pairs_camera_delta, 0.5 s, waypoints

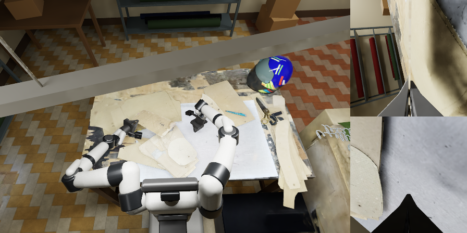R 130 94 1295, -23 70 67, 71 -36 61, 0. L -244 31 1268, 52 -46 72, -19 76 62, 2. Camera 1204, -2 -54 -84

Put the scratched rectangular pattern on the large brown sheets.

R: position x=+0 y=+0 z=+0 | L: position x=-153 y=-57 z=+69 rotation rx=-2.7 ry=-12.3 rz=-18.5 grip=-2
